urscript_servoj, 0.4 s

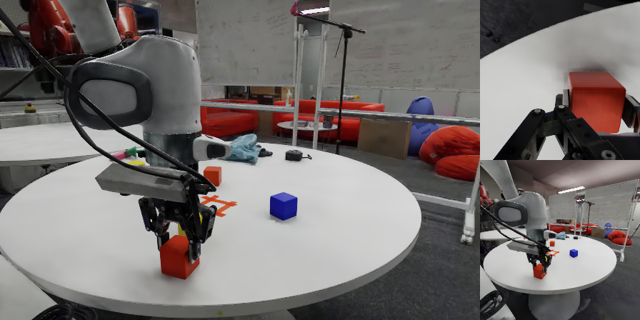R joints -21 9 -13 -156 10 165 -58, 320 -233 34, 0 0 -100, -25 97 1, 51. Camera 14 -579 322, 79 56 -26, 58 -81 0
servoj([-0.3605, 0.1598, -0.2316, -2.7210, 0.1830, 2.8752, -1.0207])
rq_move(102)

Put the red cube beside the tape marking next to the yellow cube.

servoj([-0.3108, 0.0386, -0.2548, -2.7324, 0.0559, 2.7735, -0.8706])
rq_move(224)
